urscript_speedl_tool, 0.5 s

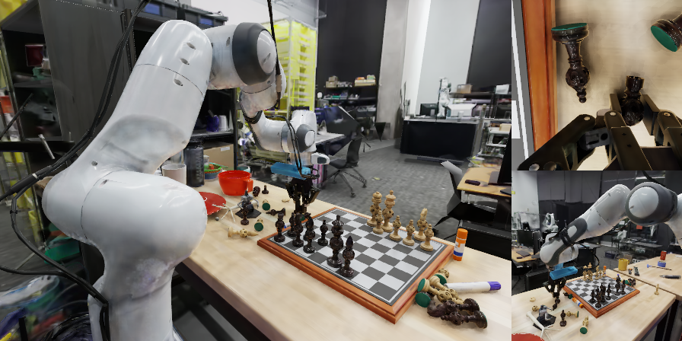R 163 383 933, 1 100 -1, -70 1 71, 26. Camera 398, 0 25 97, 100 0 0

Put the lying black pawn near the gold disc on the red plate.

speedl(in_tool([0.001, 0.000, -0.029, 0.00, -0.01, 0.00]), a=5)
rq_move(255)
